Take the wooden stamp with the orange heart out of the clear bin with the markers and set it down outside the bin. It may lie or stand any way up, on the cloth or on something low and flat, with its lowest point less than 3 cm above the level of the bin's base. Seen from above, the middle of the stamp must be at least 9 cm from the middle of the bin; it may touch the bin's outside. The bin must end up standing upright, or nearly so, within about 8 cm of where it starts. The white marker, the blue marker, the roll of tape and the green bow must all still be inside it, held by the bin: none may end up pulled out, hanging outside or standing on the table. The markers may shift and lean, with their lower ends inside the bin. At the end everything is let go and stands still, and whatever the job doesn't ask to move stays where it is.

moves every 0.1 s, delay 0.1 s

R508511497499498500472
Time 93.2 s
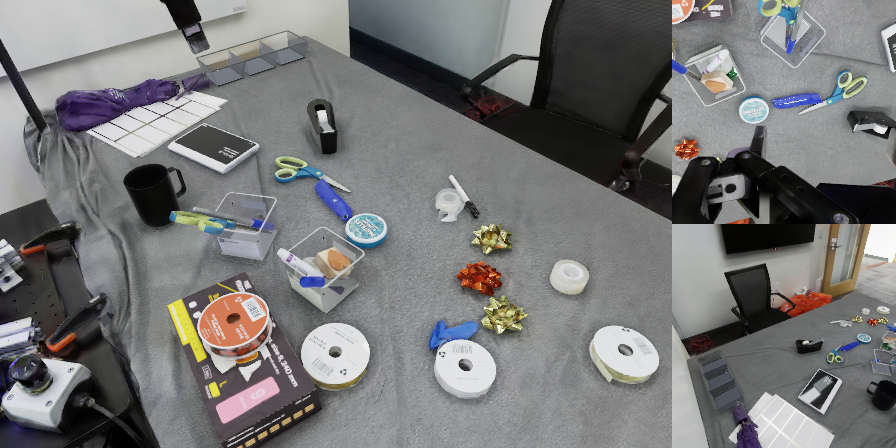C542 R449547393511596525459481589088e328471343

R517521495497496500472
R531540490495491500475
R543555487493488500484
R550566486492486501494
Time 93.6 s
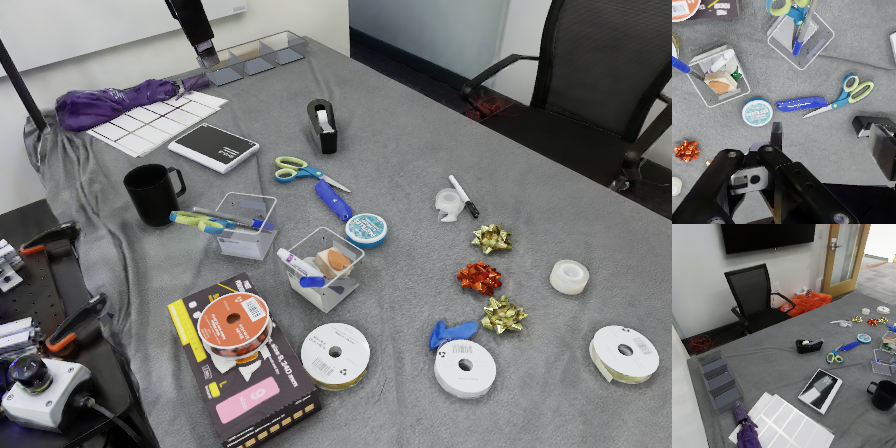C542 R455558390509597522453485587060e336470348

R554569487491485501500
R555570489491485501500
R555569491492485501500
R553570491492485500500
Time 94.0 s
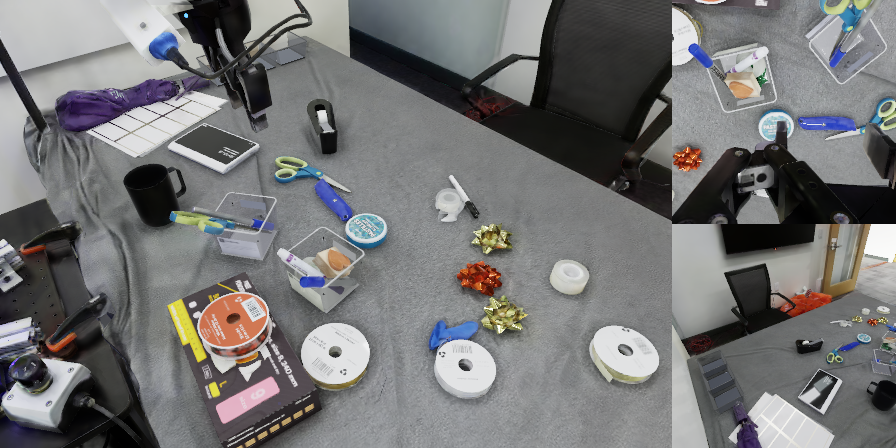C542 R466577385505599514443491582060e352471357

R552571491492485500500
R549573492492485500500
R547574492492485500500
R542570492492486500500
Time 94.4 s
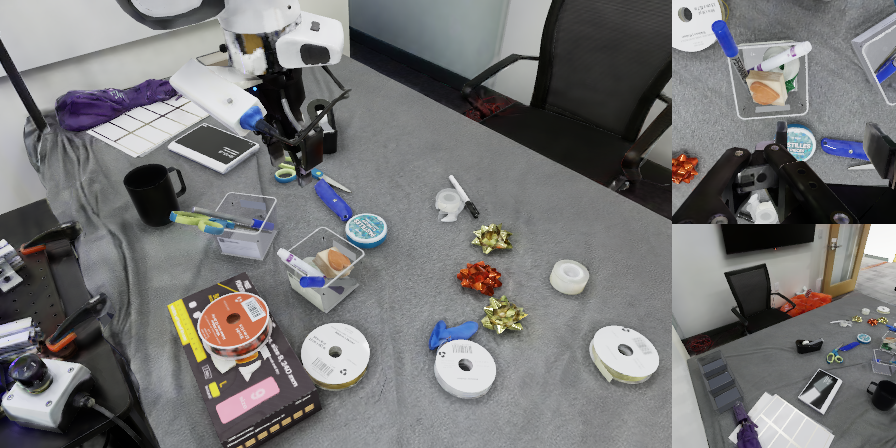C542 R477599383503600506432497573060e370477368

R537566492493487500500
R531555496495489500500
R526545499497490500500
R521532501499493499500
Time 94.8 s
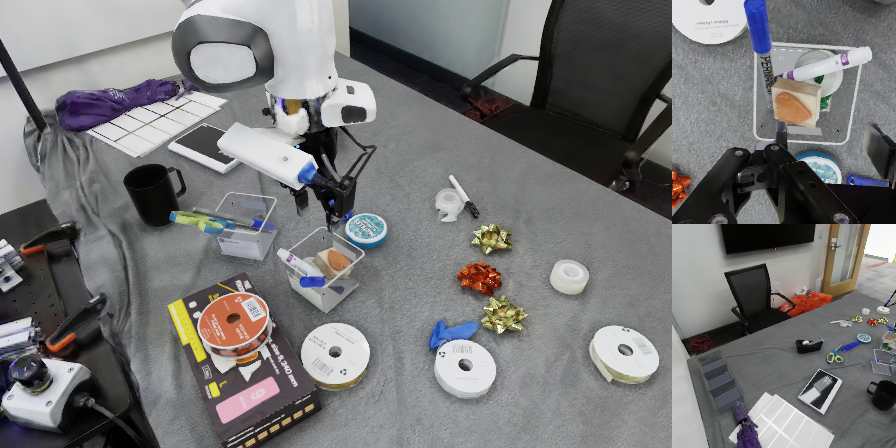C542 R484618380501600498424502565060e384486376

R518523502500495499500
R514515502501497499500
R512509503502498499500
R510504503503499499500
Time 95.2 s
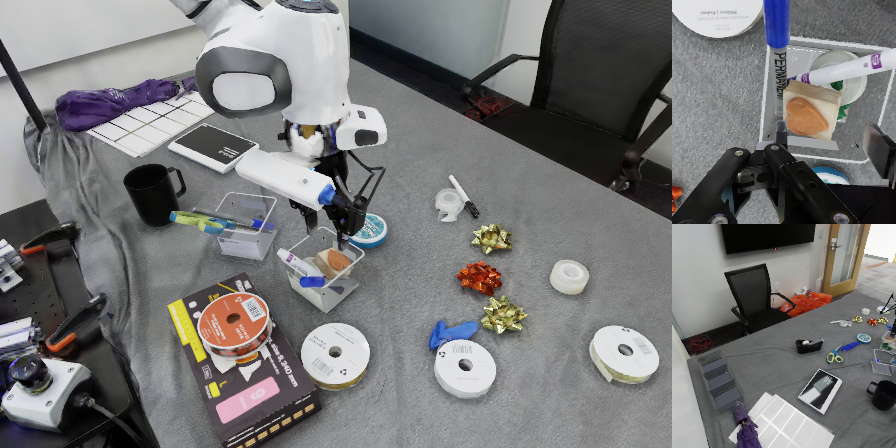C542 R486625379501600496422503563060e389491379

R509501503503499498500
R508500503503499498500
R508499504502499499500
R507500504
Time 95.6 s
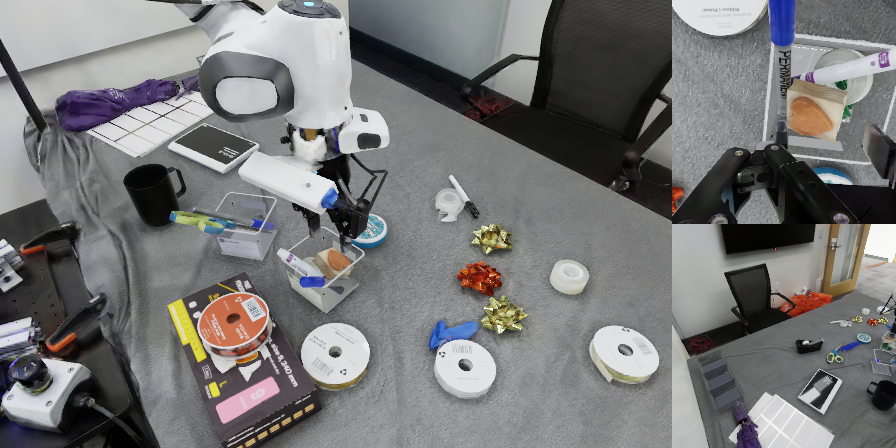C542 R487625380501600497422503563060e390492379

R506500503
R504500501
R502501500
hold
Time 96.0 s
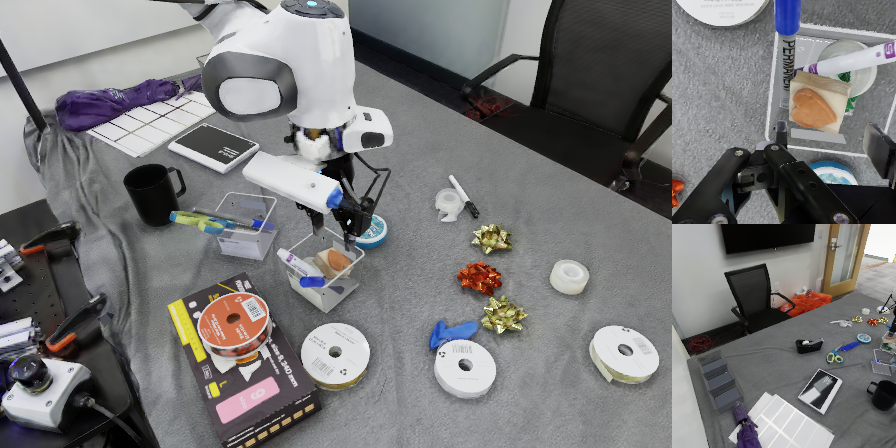C542 R488625380502600498422503562060e390492378

hold
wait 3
R498504500
R498509501
R498514500
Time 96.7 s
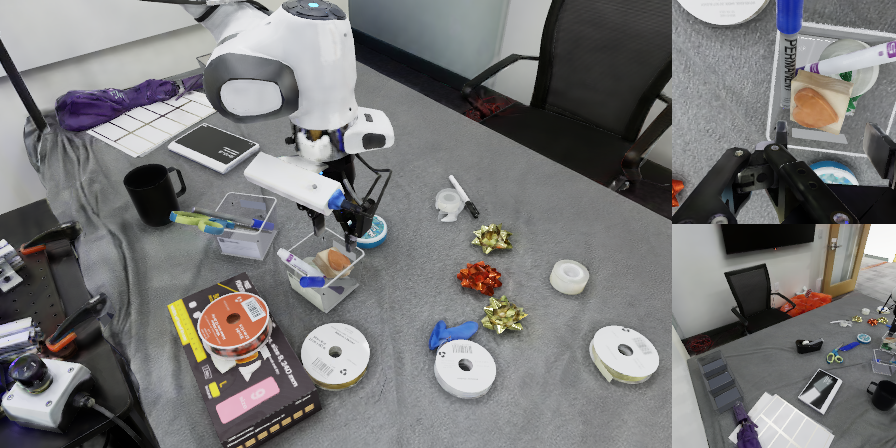C542 R488626380502600498422502562060e391493379

R499518500
R502519498
R503519497
R505517496
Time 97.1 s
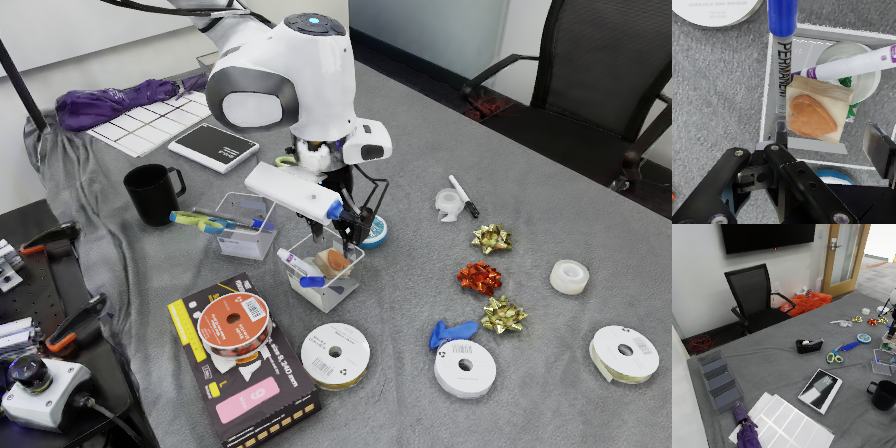C542 R488631380501600498422502562060e393495379

R506516496
R505514497
R505513498
R504512499
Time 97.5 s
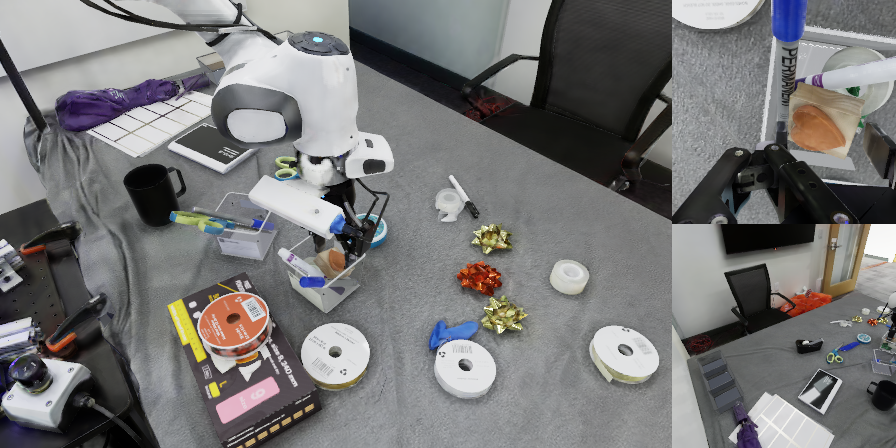C542 R488635380501600498422502562060e395497380

R503511500
R503510500
R502508500
R502506500
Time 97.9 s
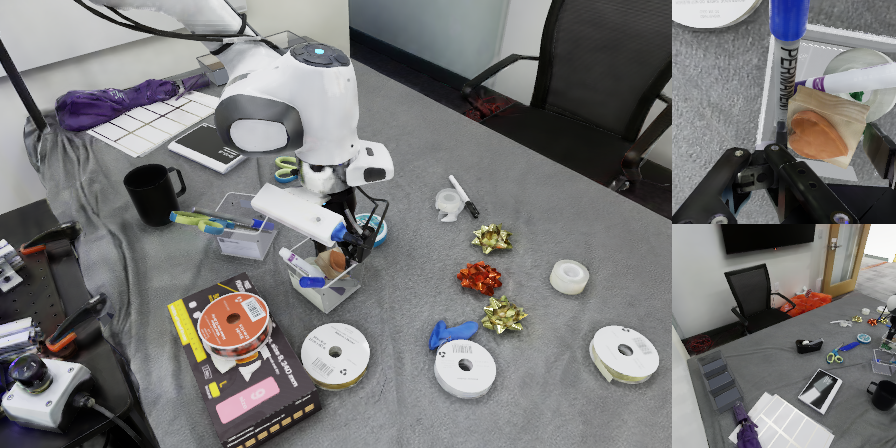C542 R488638380501600498422502562060e397499380

R502505500
R501503500
R501502500
hold
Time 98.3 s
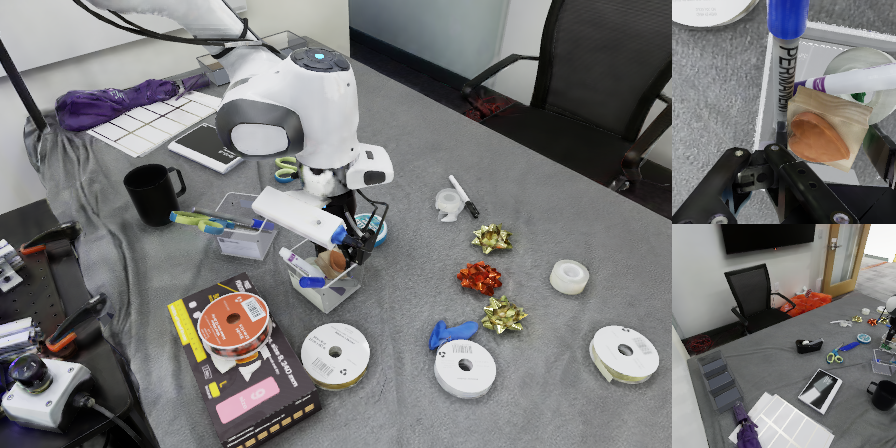C542 R488639380501600498422502562060e397500380

hold
R501501499500500499460
R501501499500500499460
R499501499500500499460
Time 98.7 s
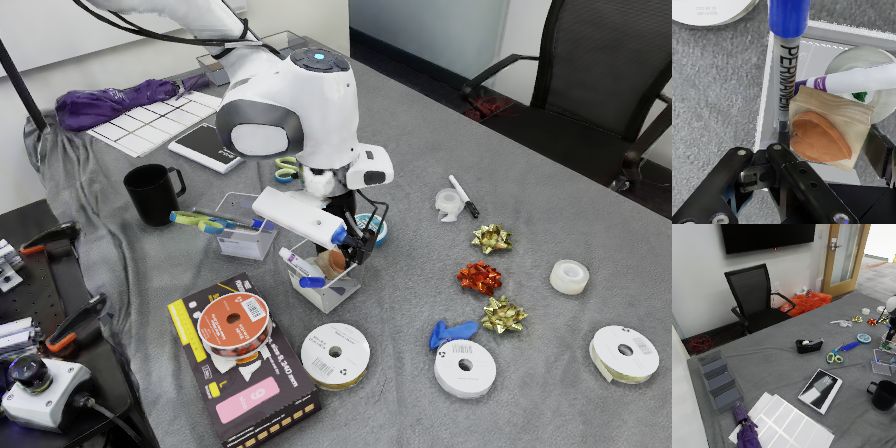C542 R489639380502600498422502562053e397500380

R498500500500500499460
R497500499500500500460
R500500500500500500460
hold
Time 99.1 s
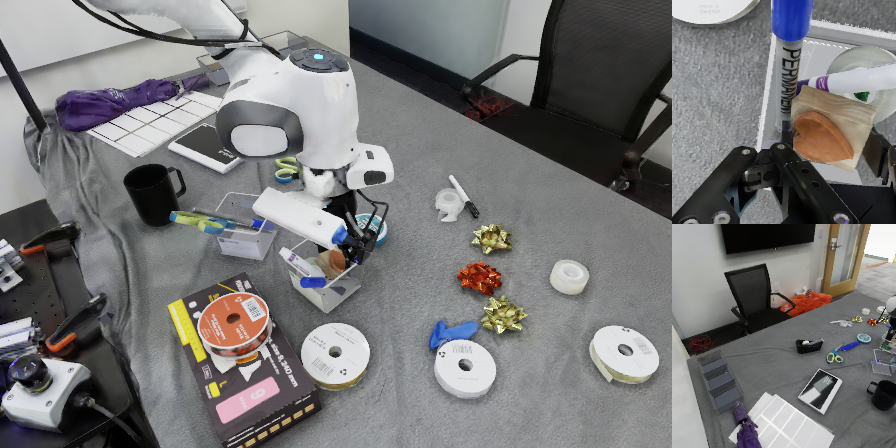C542 R489639380502600498422503562053e397499380

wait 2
R499499500
R497499501
R495496501
R493494500
R489486500
R485479499
R483468499
R481459498
R484454498
R486453498
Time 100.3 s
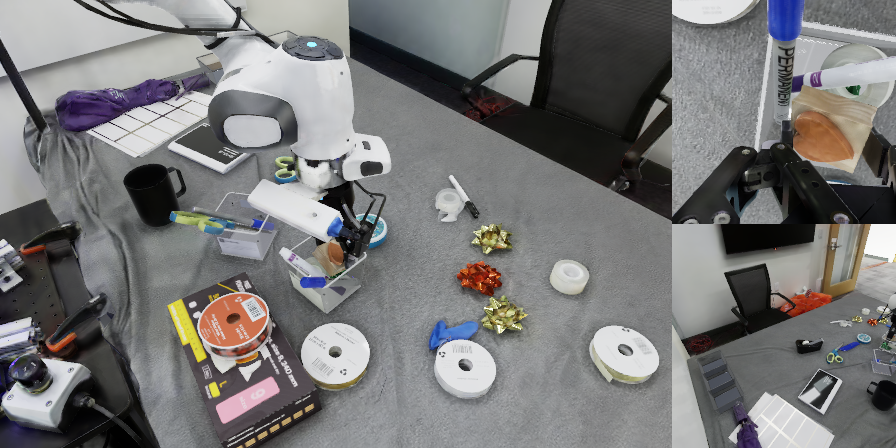C542 R488633380504600500422503562053e394496379

R492457498
R498462498498500502490
R497473497497501502490
R496483496497501503490
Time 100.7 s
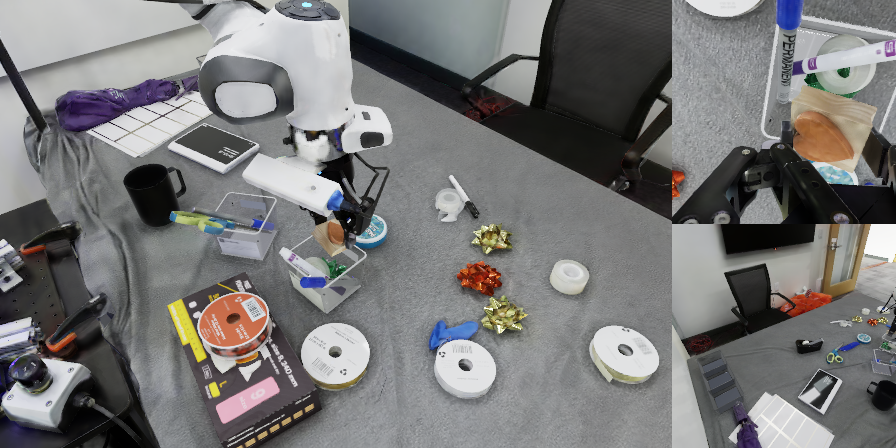C542 R490623381505600501421503561053e390491377

R494489496497502503490
R493492496496502503490
R494492496496502502490
R494492496496502502490
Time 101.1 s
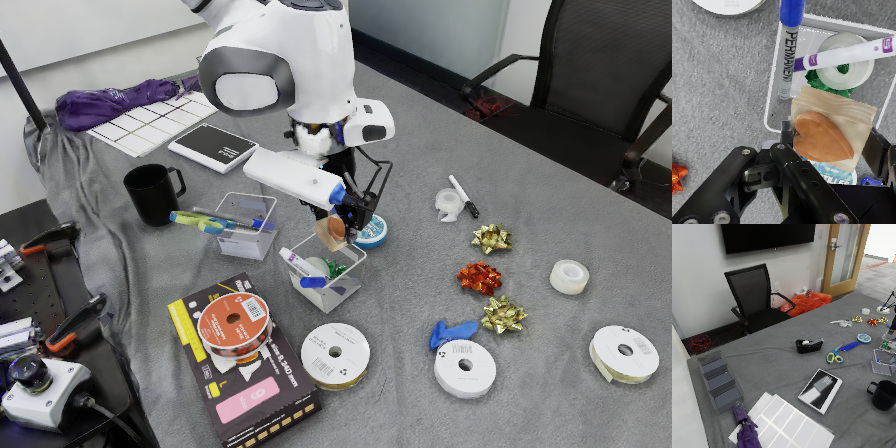C542 R489622380503600500421503561053e389490377

R495493498497502502490
R496494499
R498496499
R499498499
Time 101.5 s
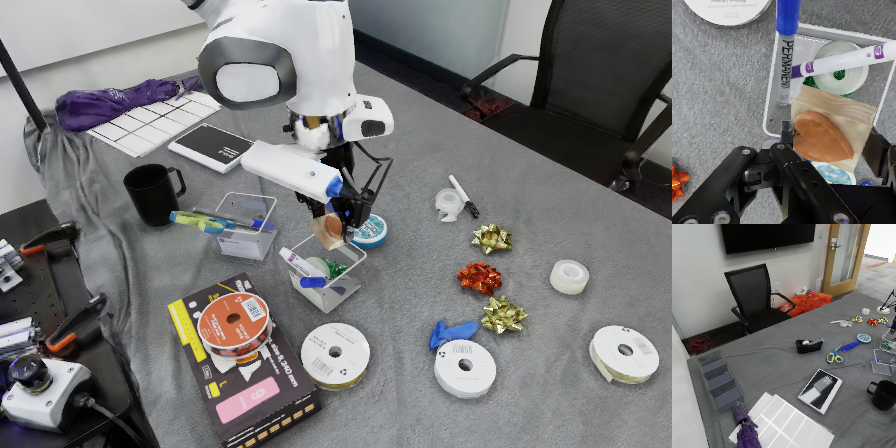C542 R488620380502600498422503562053e388490377

hold
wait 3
R511501500
R522501500501500499490
R543503500502506495490
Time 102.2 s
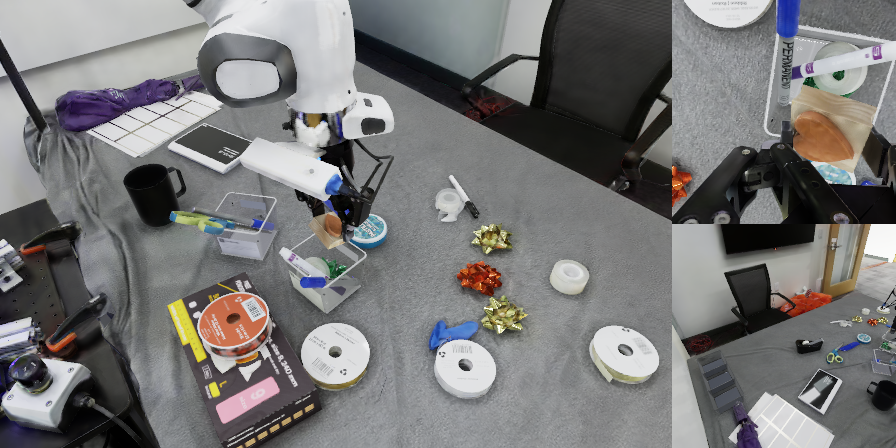C542 R489619380502600498422503562053e389491378

R560507499503511491490
R570517500504515489490
R575527501504517487490
R570543503504518486490
